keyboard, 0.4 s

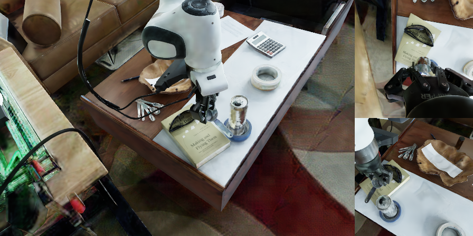R 26 592 472, 3 100 -1, 52 -1 86, 54. Camera 721, -9 78 61, 99 11 0

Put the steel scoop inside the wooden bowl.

> r1 x23
